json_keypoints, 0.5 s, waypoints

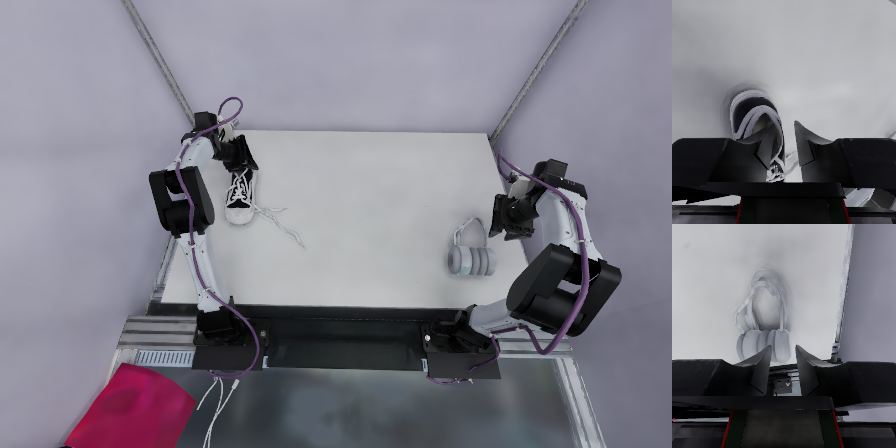R 262 -422 126, 28 -5 -96, -19 -98 0, 40. L 535 332 67, 53 -37 -76, -1 -90 43, 32. Camera -121 16 851, 49 2 -87, 3 -100 -1
{"right": {"points": [227.9, -416.4, 241.4, 267.5, -393.1, 126.5, 256.3, -451.7, 126.3]}, "left": {"points": [471.3, 375.7, 158.4, 535.1, 308.0, 78.3, 535.5, 355.1, 55.7]}}

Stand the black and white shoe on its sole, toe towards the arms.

{"right": {"points": [227.7, -416.4, 241.8, 266.9, -392.9, 126.9, 256.1, -451.8, 126.8]}, "left": {"points": [443.0, 382.9, 222.6, 506.8, 313.4, 142.9, 507.1, 366.0, 118.4]}}
